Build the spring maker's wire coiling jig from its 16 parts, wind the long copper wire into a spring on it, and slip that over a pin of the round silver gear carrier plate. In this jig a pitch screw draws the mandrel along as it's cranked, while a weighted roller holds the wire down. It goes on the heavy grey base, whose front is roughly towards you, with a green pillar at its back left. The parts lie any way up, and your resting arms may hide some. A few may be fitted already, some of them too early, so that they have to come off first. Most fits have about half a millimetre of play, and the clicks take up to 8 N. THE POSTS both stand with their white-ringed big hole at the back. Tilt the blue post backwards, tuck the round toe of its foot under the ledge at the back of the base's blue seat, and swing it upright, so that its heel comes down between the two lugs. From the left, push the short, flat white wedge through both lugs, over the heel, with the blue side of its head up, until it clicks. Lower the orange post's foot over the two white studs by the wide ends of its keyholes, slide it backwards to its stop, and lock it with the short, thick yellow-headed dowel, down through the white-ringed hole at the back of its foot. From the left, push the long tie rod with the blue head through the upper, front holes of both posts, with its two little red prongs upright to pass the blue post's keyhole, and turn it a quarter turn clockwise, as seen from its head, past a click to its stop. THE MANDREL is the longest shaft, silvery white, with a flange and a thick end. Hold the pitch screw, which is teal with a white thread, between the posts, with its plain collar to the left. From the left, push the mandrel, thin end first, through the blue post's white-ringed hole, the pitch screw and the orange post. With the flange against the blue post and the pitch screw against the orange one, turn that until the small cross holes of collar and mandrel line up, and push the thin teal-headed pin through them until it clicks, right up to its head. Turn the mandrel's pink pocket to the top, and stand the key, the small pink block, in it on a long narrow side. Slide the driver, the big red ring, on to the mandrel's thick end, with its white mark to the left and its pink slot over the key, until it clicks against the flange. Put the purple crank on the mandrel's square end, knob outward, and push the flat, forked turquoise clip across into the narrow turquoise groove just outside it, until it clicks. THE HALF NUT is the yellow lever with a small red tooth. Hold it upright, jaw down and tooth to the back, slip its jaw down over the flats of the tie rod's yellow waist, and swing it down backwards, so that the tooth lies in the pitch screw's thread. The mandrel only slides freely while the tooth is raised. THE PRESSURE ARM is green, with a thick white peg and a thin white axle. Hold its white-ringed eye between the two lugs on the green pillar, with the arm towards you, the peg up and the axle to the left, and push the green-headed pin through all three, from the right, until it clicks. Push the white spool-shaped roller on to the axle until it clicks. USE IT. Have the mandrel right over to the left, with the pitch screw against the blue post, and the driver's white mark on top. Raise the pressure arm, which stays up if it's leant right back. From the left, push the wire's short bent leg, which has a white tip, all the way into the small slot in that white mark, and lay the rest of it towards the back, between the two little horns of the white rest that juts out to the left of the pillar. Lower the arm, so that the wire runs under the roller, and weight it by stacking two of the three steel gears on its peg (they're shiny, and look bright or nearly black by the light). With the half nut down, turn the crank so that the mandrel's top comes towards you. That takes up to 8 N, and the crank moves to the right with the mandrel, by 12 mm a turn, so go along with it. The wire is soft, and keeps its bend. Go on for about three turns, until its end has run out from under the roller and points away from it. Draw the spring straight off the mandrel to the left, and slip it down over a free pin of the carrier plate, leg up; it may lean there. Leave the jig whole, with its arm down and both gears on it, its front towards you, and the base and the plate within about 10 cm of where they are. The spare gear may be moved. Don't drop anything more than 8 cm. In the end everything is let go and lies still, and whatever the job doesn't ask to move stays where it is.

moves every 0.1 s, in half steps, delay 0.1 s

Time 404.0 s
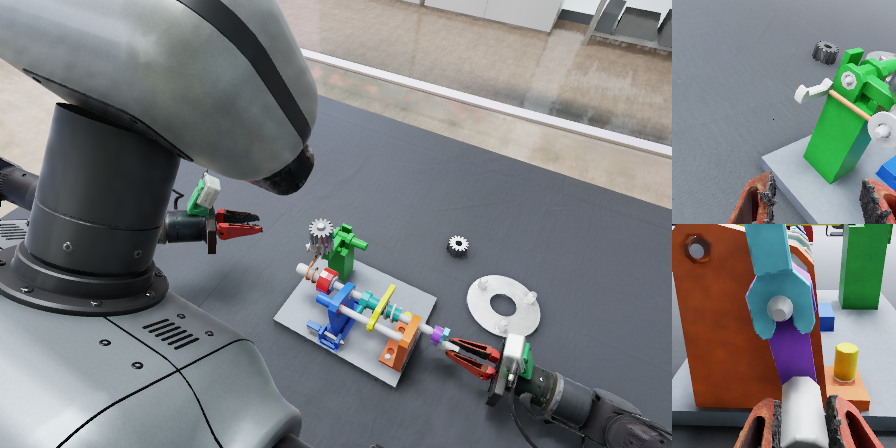C549 R553659323412502547547502588014 L468638372594524526531477408028

R519412528506506502490
R508404510506502504490
R494408484508498508490
R481418462510494508490
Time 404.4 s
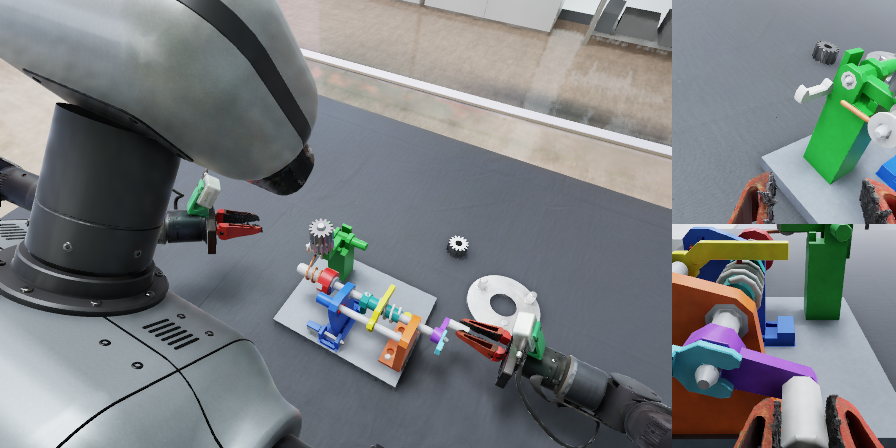C549 R556650327415505552553501585014 L468638372594524526531477408028

R471450445506494506490
R469476439502494502490
R471504443
R475522447500500502490
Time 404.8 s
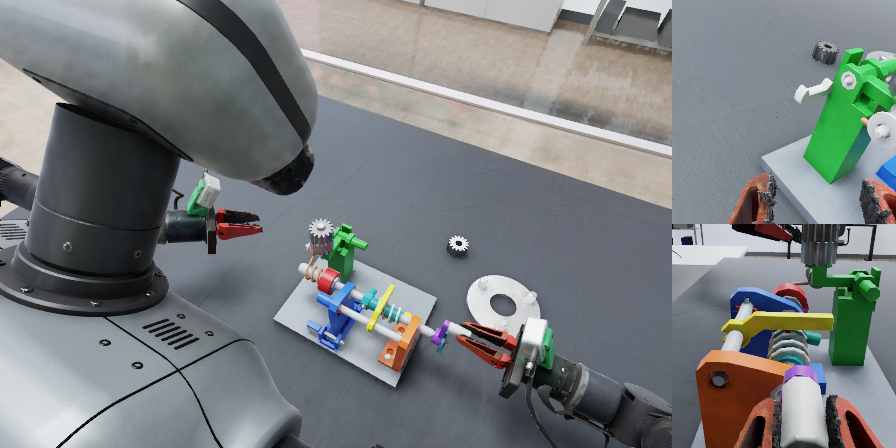C549 R552641319414501551551499586014 L468638372594524526531477408028

R479542459
R483554468
R490560486
R498564500
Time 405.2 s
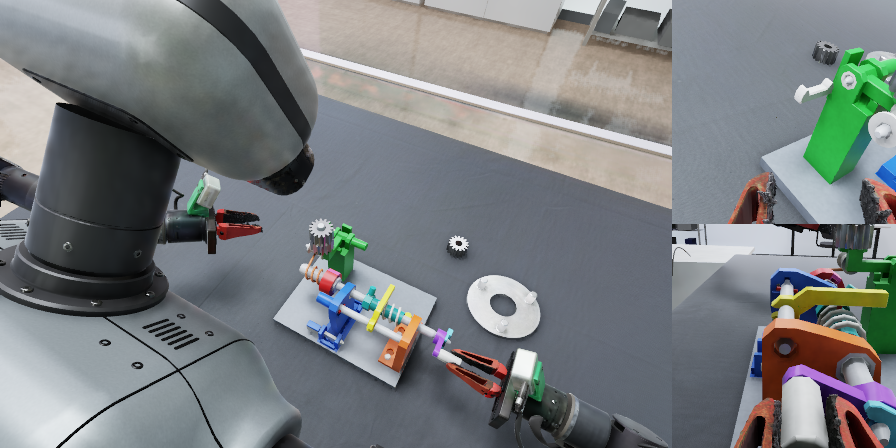C549 R548647311413499550550499587014 L468638372594524526531477408028

R508560520498498502490
R513554534496500502490
R521532551
R525518559
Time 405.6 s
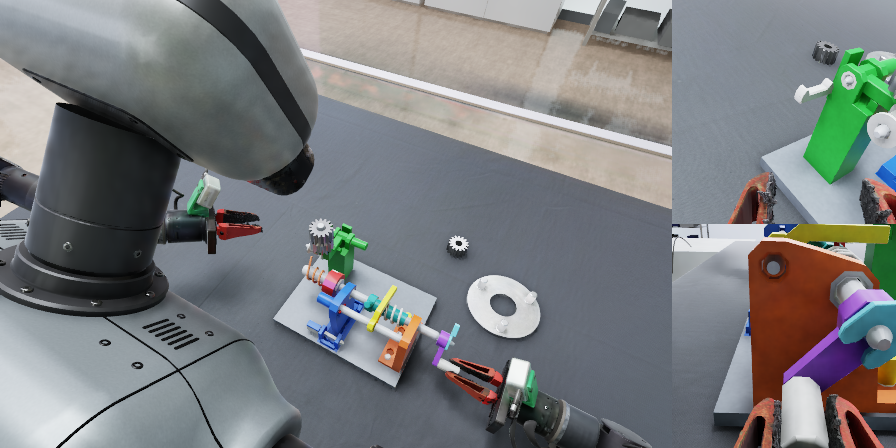C549 R551658313413500549549500587014 L468638372594524526531477408028

R526498565
R528482569
R525472555
R521468545506502498490
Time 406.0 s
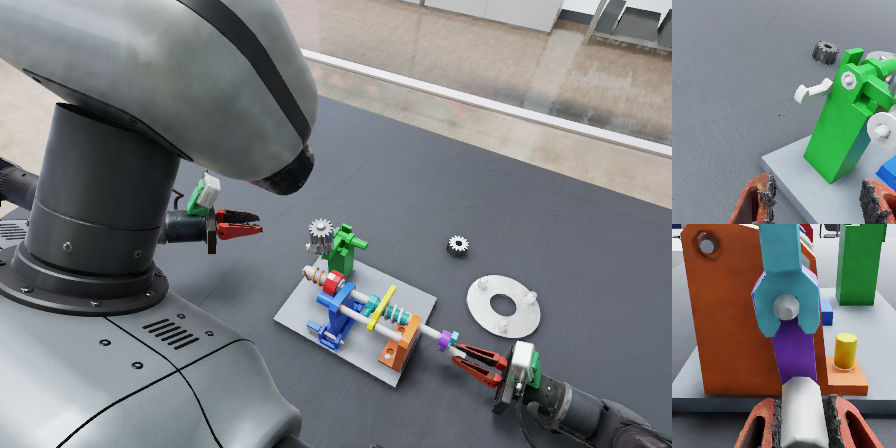C549 R555659321413501549549502587014 L468638372594524526531477408028

R513474530
R509478526
R506480520
R504482520
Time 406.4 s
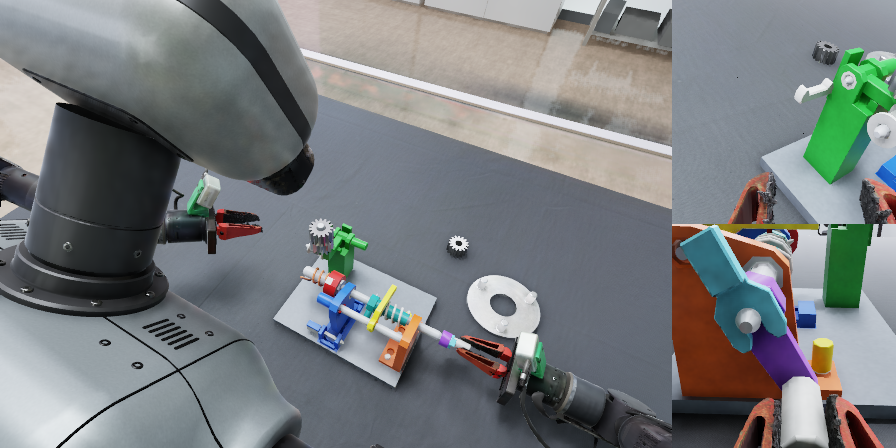C549 R557658323413502549549500587014 L468638372594524526531477408028

R504482520
R504482518
R502486516
R500492508
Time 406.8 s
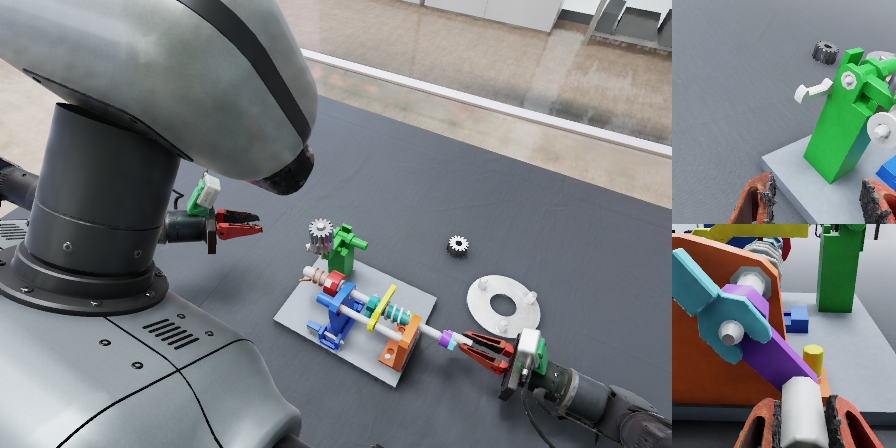C549 R558657324413501550550500587014 L468638372594524526531477408028

R498496504
hold
hold
hold
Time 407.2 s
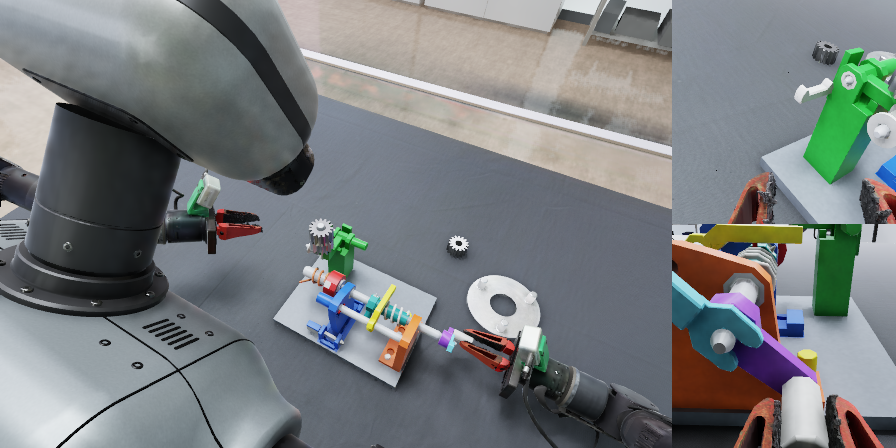C549 R558656325413501550550499587014 L468638372594524526531477408028

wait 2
R494500502 L510504496494508498518
R490500504500500502490 L518510492490514496518
R492502504500500502514 L526522489480524502510
R492502502500500502512 L536526481468532507500
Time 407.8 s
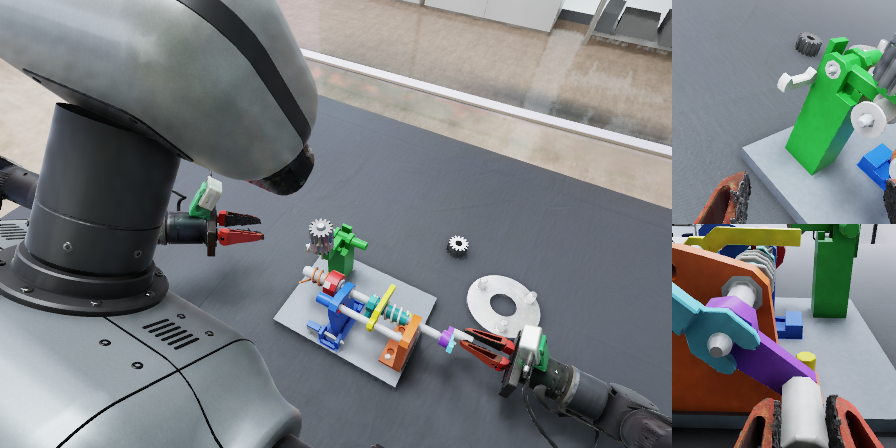C549 R558656325414500550550500586014 L470640370595525517524470408045

R492504502500500500510 L540526481454536507500
R496506498 L544524481446540505500
R514506486 L544526481442538501500
R533506479 L546520481436532496500
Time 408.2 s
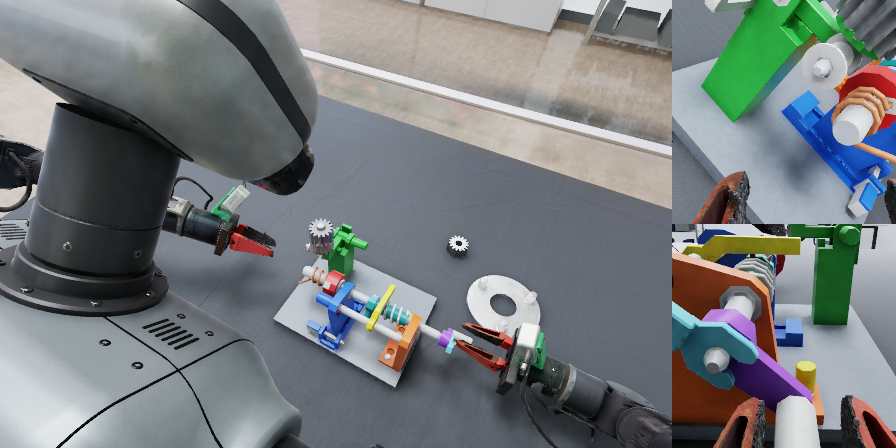C549 R557655326413499550550500587024 L475647364593531482504440420045

R547506471 L545516477428524492500
R553508467 L545518479434520492500
R543508473 L539514477448516493500
R530508481 L535514479456512493500
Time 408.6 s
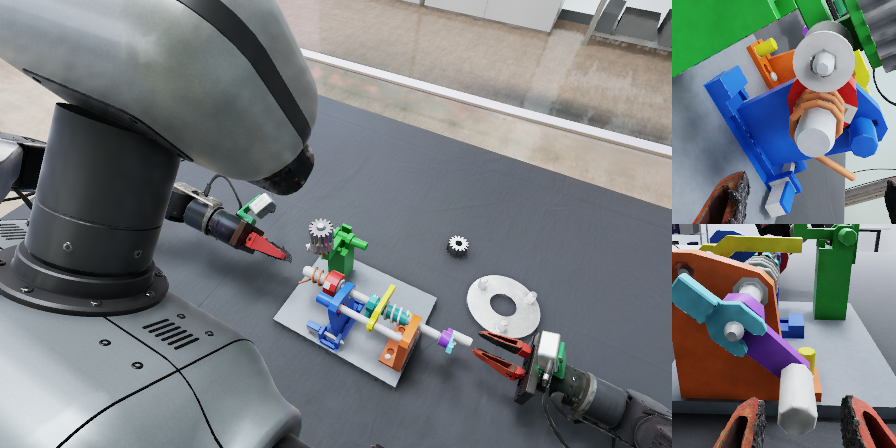C549 R564655322413498549549500587024 L482650360589512457490412454045

R514506488 L528506483470508493500
R506504492 L524504487480506496500
R504504494 L514500492490504498500
R504504494 L508500496
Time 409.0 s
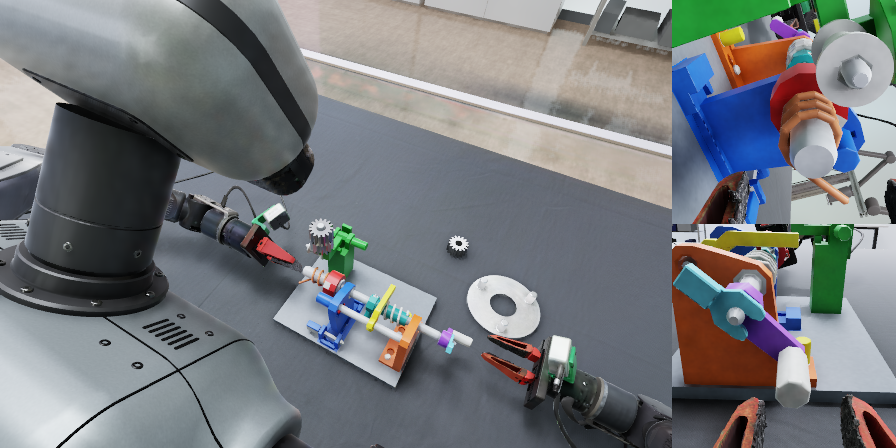C549 R566655321413499550550500587024 L486651358587500450485405472045

R504506494
R504506494
R504504494
R502502496
R500502496
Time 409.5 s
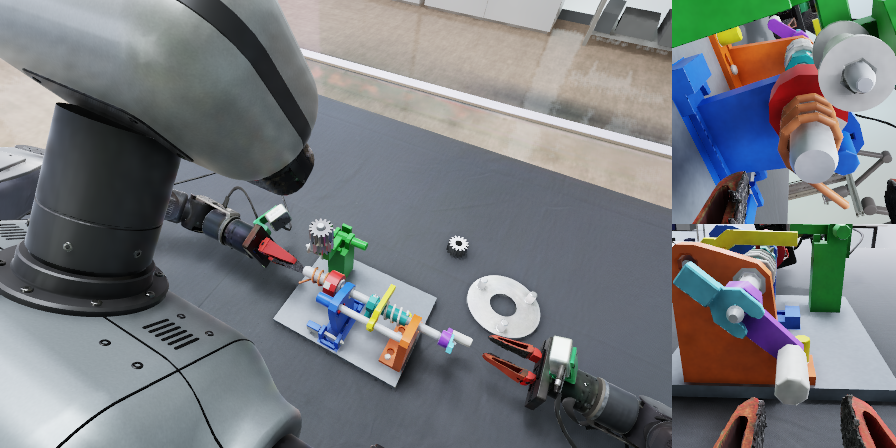C549 R567655321413499550550500587024 L487651357587500450485405473045

hold
hold
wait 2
L512500494
L522498487502498498500
